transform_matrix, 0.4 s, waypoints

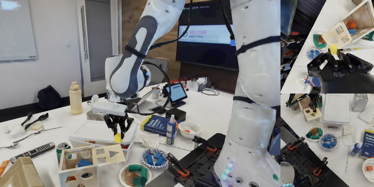R 427 176 208, -5 0 -100, 89 46 -4, 29. Camera -105 556 632, 69 -65 -33, -68 -74 3
matrix: -0.458 0.888 -0.046 0.427 0.889 0.458 -0.004 0.176 0.017 -0.043 -0.999 0.208; gripper: 0.029

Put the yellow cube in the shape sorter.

matrix: -0.414 0.897 -0.156 0.465 0.910 0.413 -0.041 0.323 0.028 -0.159 -0.987 0.192; gripper: 0.000
